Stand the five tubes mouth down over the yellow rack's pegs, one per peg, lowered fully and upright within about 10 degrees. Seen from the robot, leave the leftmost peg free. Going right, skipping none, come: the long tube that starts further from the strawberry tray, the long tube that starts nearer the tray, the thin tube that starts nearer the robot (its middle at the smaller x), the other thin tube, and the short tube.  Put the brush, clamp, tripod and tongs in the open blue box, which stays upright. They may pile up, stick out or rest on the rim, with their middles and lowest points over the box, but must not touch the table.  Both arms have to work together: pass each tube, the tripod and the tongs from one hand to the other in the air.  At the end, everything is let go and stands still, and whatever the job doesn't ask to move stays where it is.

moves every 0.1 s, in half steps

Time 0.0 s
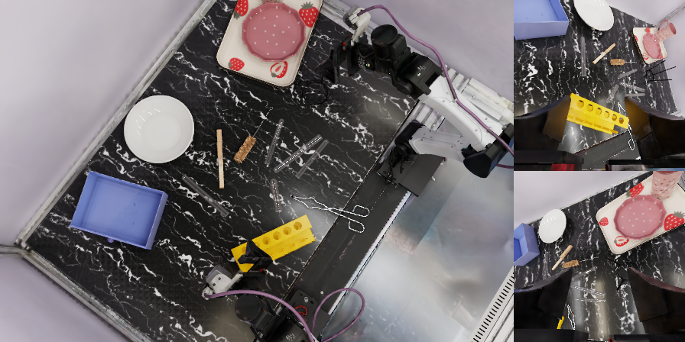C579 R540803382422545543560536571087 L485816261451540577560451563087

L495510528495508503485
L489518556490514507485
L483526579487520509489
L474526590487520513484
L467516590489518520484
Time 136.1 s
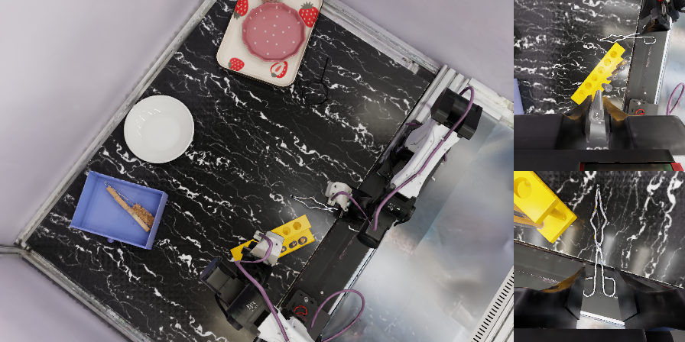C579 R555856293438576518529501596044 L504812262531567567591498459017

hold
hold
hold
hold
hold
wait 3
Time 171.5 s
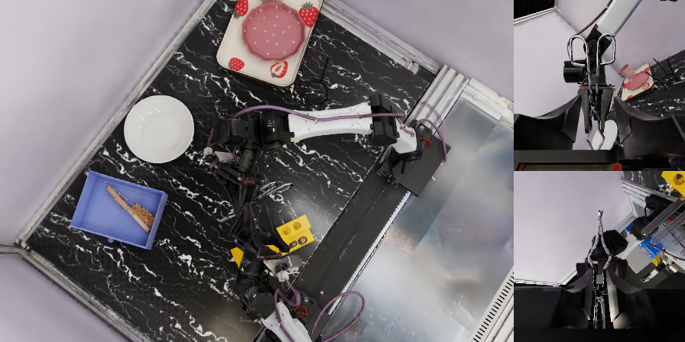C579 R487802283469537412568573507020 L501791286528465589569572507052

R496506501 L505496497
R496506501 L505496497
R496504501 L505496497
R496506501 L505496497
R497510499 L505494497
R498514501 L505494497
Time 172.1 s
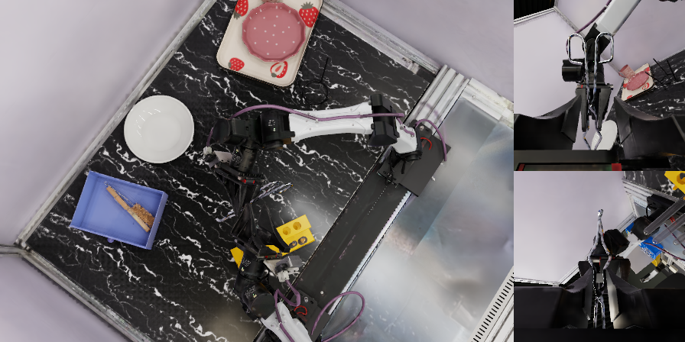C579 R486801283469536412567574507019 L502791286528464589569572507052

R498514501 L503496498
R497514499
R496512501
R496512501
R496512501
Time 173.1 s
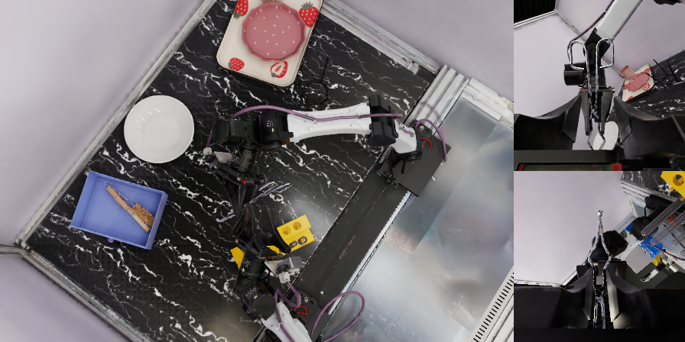C579 R486802283470537412568573508019 L502790285529464589568573507052

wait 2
L502486506495500496500
L501472512490500492500
L505466525490500492500
L505460533495498496500
L499476534496496498500
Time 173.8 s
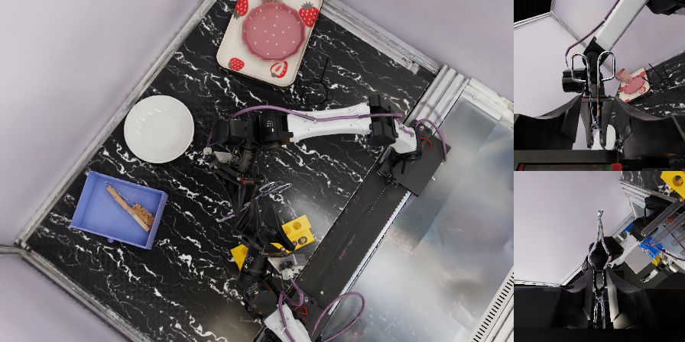C579 R486802283470537412568573508019 L505787287532466589569572503052

L492486532498492497500
L487482528499492498500
L491476526502492499500
L491472523503492501500
L492472520504492502500
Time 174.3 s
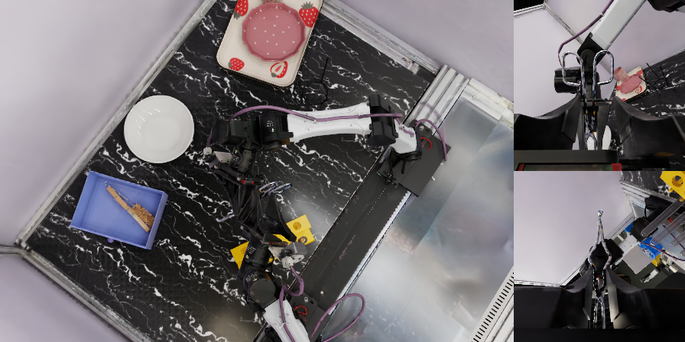C579 R486802283469537412568573508019 L506788293531469590572570500052

L493468519505492504500
L493466514505492504500
L492470510505494504500
L492474506505494504500
L491476504505494504500
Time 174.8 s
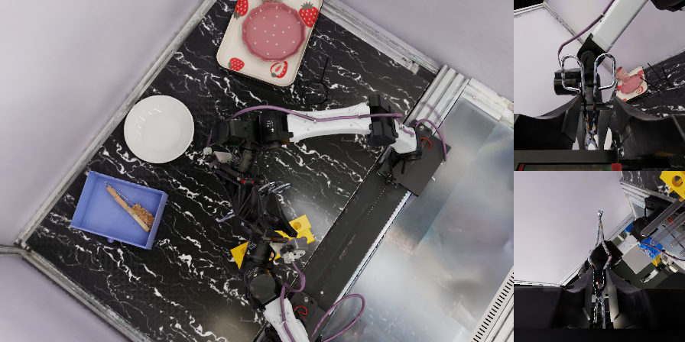C579 R486803283470538412568573508019 L506787295530469590571570500052

L492474503507494503500
L492474503507494503500
L494476502505496504500
L497484502
L498494501
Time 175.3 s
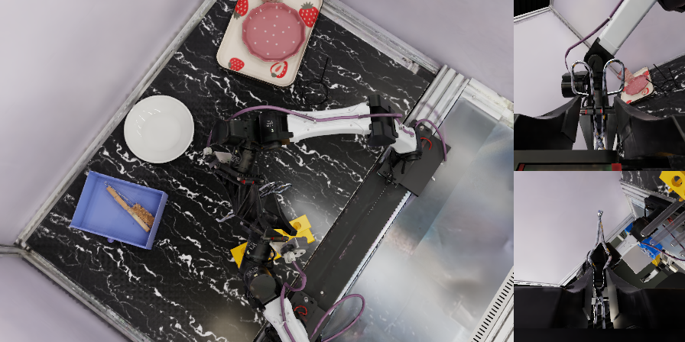C579 R486803283470538412568573508019 L505784295529467590570571504052

hold
L500504500
hold
hold
hold
L502502499499500498460
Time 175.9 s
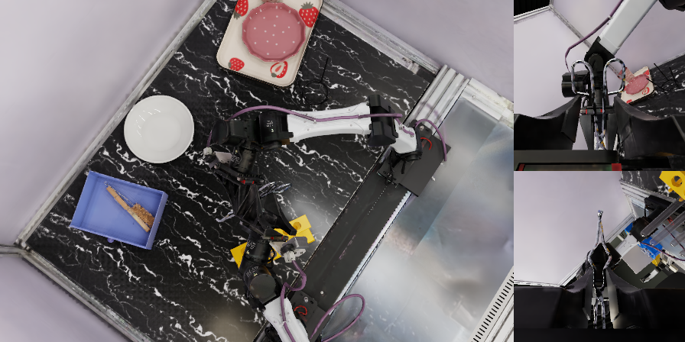C579 R486803283470538412568573508019 L505784295528468590570571504047

L502502499499500498460
L502502499499500498460
L499498498502500499484
L499498498502500499485
L499498498502500499485
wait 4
R500498500498500501522
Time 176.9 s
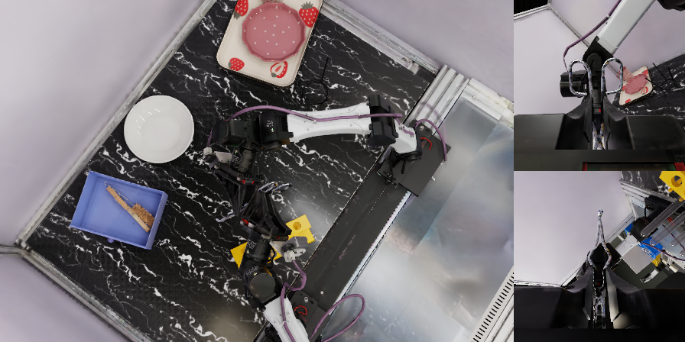C579 R486803283470538412568573507019 L505785295529468590570571503015

R501498502498500501522
R502496503498500501521
R502492506
R506484520
R511478534
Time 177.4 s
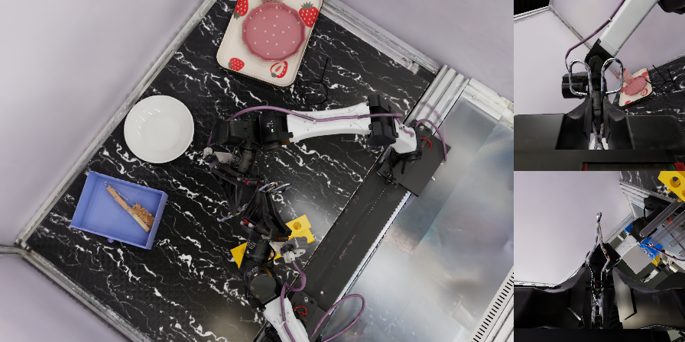C579 R486803284469538413568573508040 L505784295529467590571570503015

R520470551
R526462567
R540466577508502502508 L481496486497490495490
R553468578518504505508 L462490473494482487490
R561474572523506506506 L450486462490478482490
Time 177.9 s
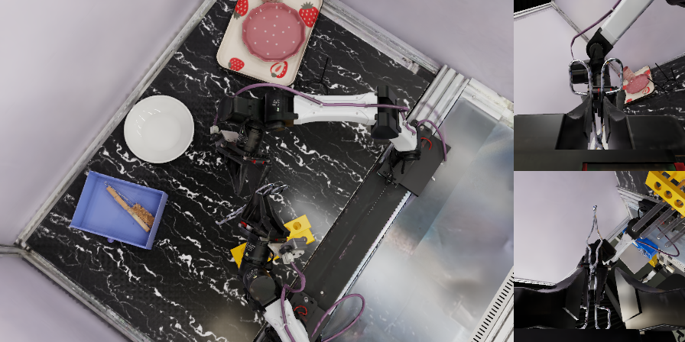C579 R489801296467540415568573508047 L504783294526467591571570505015

R569488569531510506509 L435488462489476476490
R569512569536512502509 L425496468485478471490
R565536567537514497506 L422500478486480468490
R562550569537514494509 L418500483486480468490
R560560571539516493508 L419500487488482467490
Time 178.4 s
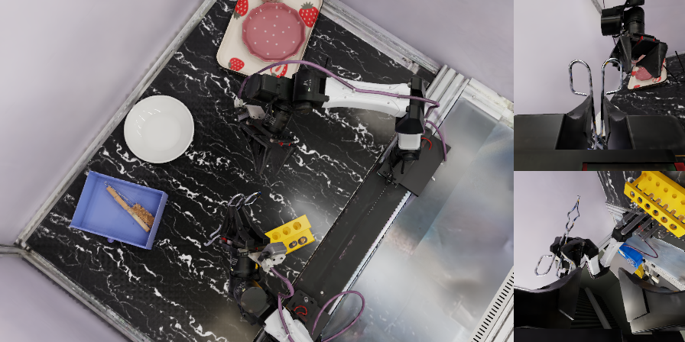C579 R503798309457553427563575517060 L487783287503471596579560516015

R556558568538514491506 L421500491487484470490
R557554566539514493500 L419506495489484469490
R554552565539514493500 L420510499490484471490
R555556564538514491500 L419512502490484471490
R554558565538516491500 L416514504491484472490
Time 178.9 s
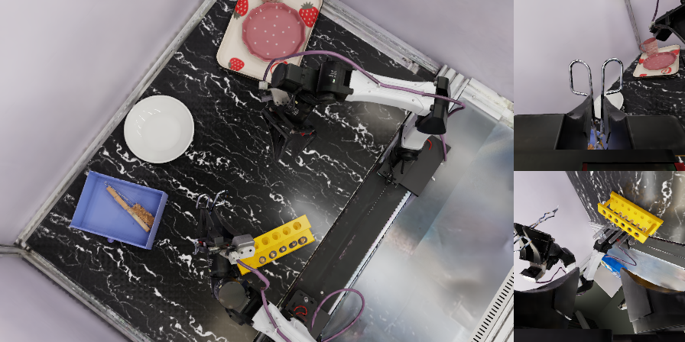C579 R514804320451566443565571527063 L470787287486479597586546522015

R554558565538514491500 L412514506491484472490
R554558565539514490500 L414514508490484475490
R552558566539514490500 L416516511489486473490
R550558567540514487500 L417518513490486475490
R549560566539514486500 L418518515490486475490
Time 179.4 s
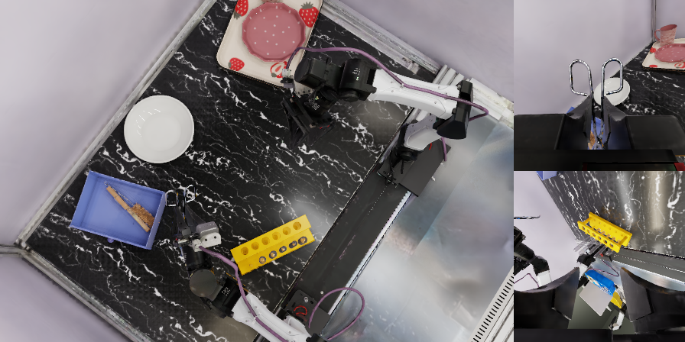C579 R524811330447576462568564536063 L453794289473490596590534529015

R549560566539514486500 L416522516490486475490
R549562566539514486500 L417524517490488475490
R549560566540514487500 L420522518490488475490
R545556566540514487500 L421526519489490476490
R543556567541514489500 L424526523490490478490
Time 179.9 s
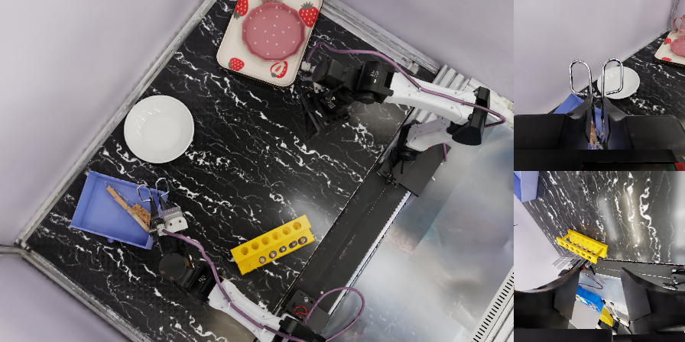C579 R533818338449584480572554542063 L438802293464501593591523535015

R537554569541514489500 L425526524490492478490
R536556570541514489500 L426530523490494478490
R534552571542514491500 L428532525489494476490
R532552572542512491500 L429530524488494479490
R531550571542512491500 L431532527488496479490
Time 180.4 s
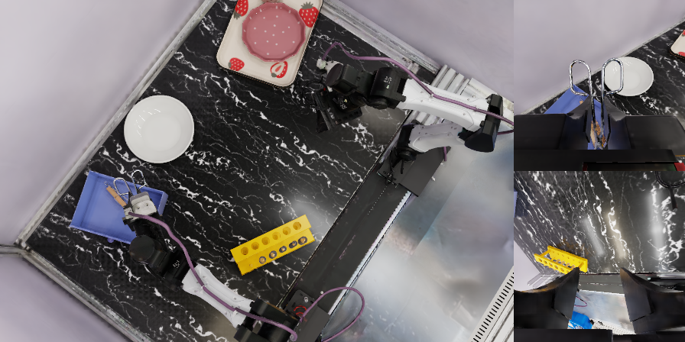C579 R543827347451587503577542549063 L421813299458516590591513540015

R529550572544512490500 L433534529488498479490
R528550573544512490500 L434536528488498479490
R528550573544514490500 L434540528485498478490
R526548574544514490500 L439542527485500478490
R523546574544514490500 L441540528484500480490
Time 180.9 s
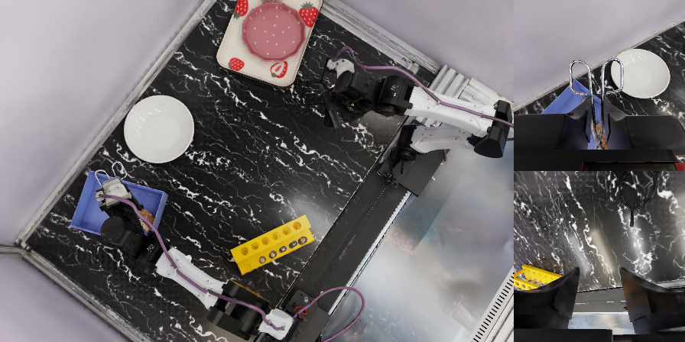C579 R549835355454586523580528553063 L407823305458529586590504542015

R517542571542512491500 L449540525485502481490
R513538566539512490500 L460538520486502483490
R509532559535510491500 L471530517488504486490
R504524553532510493500 L479522512490504490490
R502516542524510493500 L490506510494506495490
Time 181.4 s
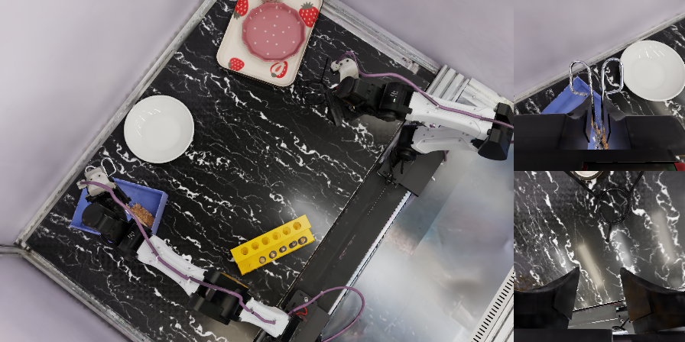C579 R552842362458582539583517554063 L398833309460540582590499544015

R499514537521508495500 L493500507496506498490
R498512533518508495500 L496496508497508499490
R497516528517506493500 L494494509497508499490
R499516527517506493500 L494494509497506499490
R498516526517506493500 L497496509497506499490
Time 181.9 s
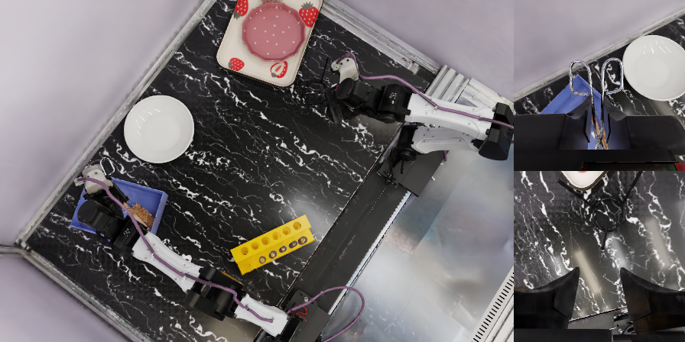C579 R552843365458579545583514554063 L397837310461544581590498544015

R500518524516506492500 L497496509499506498490
R500516524514506493500 L497494509500506500490
R499512523513506494500 L498488508501508502490
R499510520510506493500 L501484509501508502490
R501510519510506493500 L503476508502508503490
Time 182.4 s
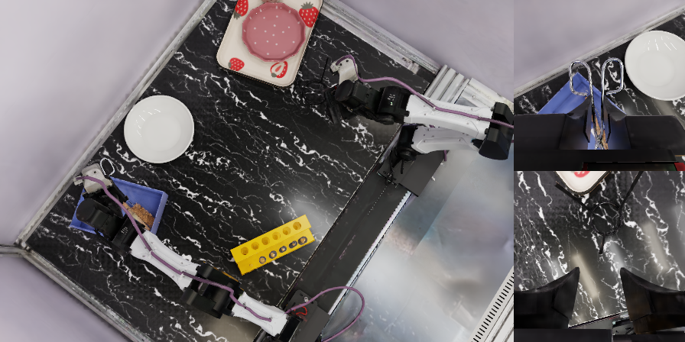C579 R552844366458577548584512554063 L396840310462546580590497544015

R501510516509506492500 L503472508502508503490
R503510515507506493500 L503474508502506503490
R503510515507504493500 L503474508504506502490
R503510512504504492500 L503476508505506504490
R501508509504504495500 L505484504504506502490
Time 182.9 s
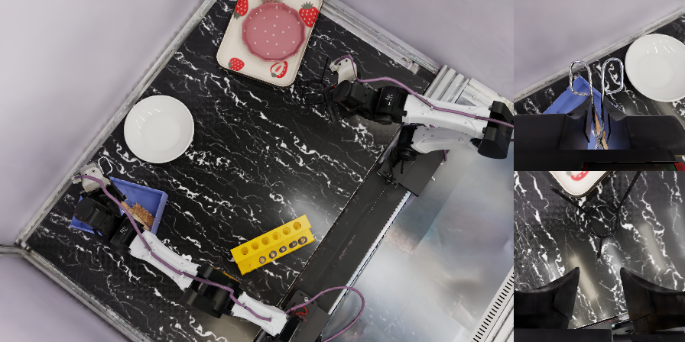C579 R552845368461577551585508553063 L395838310462545581590498544015

R502504506 L508492504503506501490
L508494504
L504494502
L503494501
L500496500
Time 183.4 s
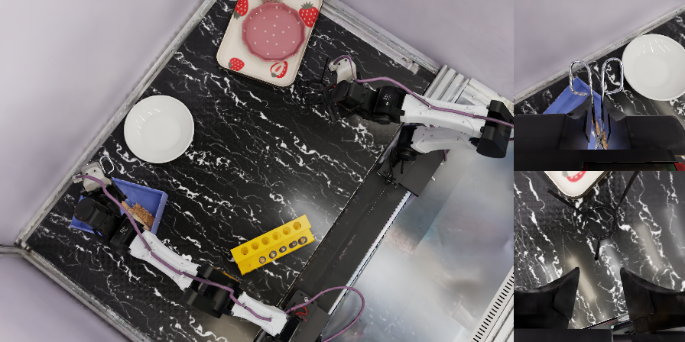C579 R552845368462577552585507552063 L396837311464545582591498541015

L500496500
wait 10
R492512510502494496500 L494508499
R483522521503488493500 L490518500
R475532531506482491500 L486526500
R470538537506478491500 L481536501
R466538532505480494500 L483560500
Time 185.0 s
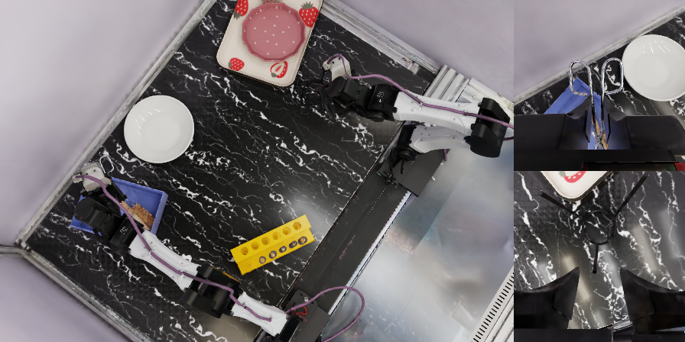C579 R550850372463577552583502556063 L395837311464544582591498541015

R466532528504484499500 L483582500
R470522520504488502500 L487580499
R475518517502492503500 L493588497
R480512513502494503500 L496586498
R482512512 L496580498
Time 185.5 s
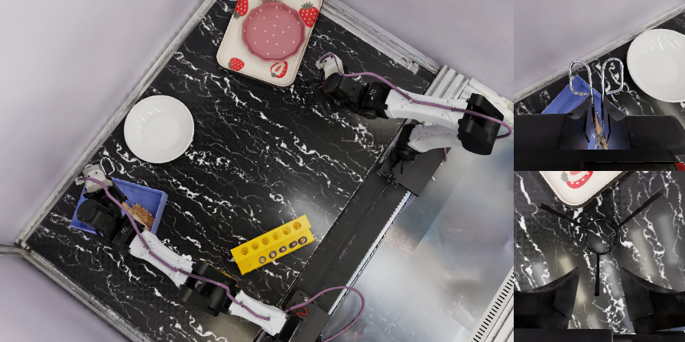C579 R547854375461576552581501559063 L394845311463543582591499541015

R485514510 L496576498
R488512508 L498568497
R490512507 L499564496
R492512506 L499560496
R493512507 L499562496
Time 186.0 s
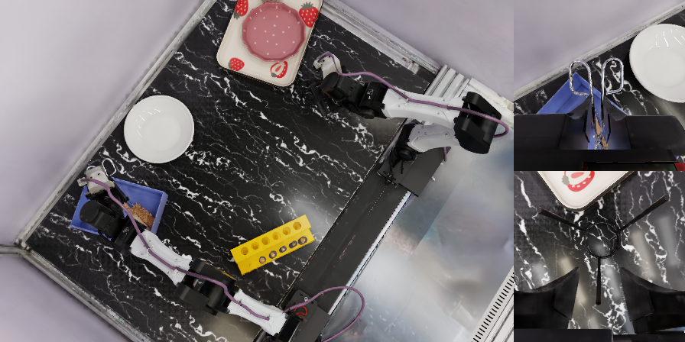C579 R545855376460576552580501560063 L394849312463542583591499541015

R495512506 L499564496
R493510504 L501566494496500493490
R494508502 L503568493496500493490
R494508502 L503562493496500493490
R496508501 L503556493497500495490
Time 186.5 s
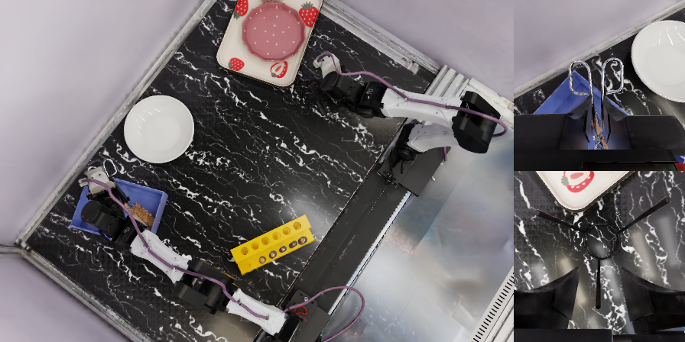C579 R545856377460576552580501559063 L394852312463543582591499541015

R496508501 L503550493
R498506501 L503550493
L503550493497500495490
L503548493497500495490
L503546493497500495490
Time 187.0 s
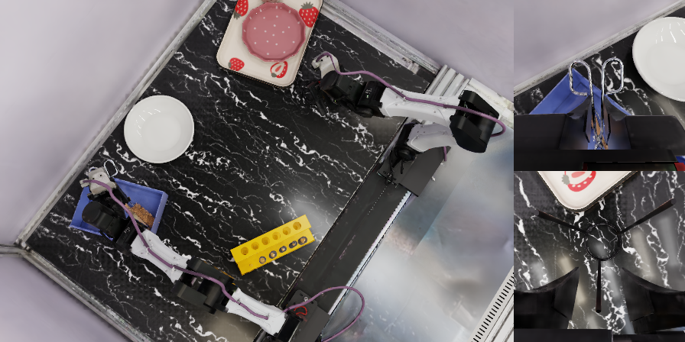C579 R545856377460576551579501561063 L394855312463543582591499541015

L503534493
L501512497
L498494501
L498494501
L501494502
L501494502
L500494500
L500496500
L500496500
L501496502
L501496502
L500496500
L501496502
L501496502
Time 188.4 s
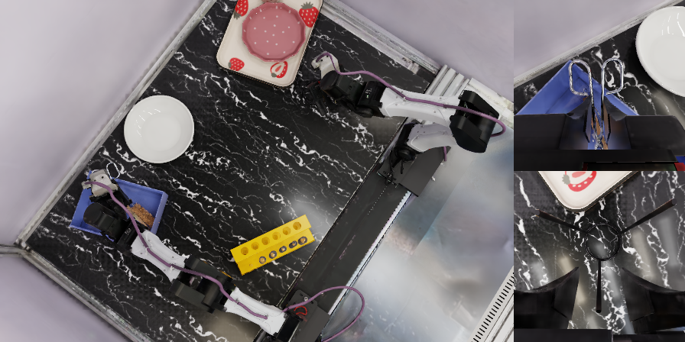C579 R545856377460576551579501561063 L394859311464545582591498542015

R500500500500500500460 L500496500500500500519
R500500500500500500460 L500496500500500500519
R500500500500500500460 L500496500500500500518
R500500500500500500474
R500500500499500498479
